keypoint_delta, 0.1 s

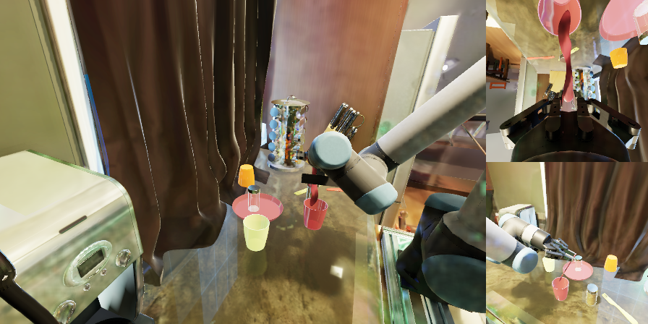R 237 278 698, 21 42 88, -97 -1 23, 22. Camera 504, 0 39 92, 100 -1 0

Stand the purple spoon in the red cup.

R500518500479499505521500495
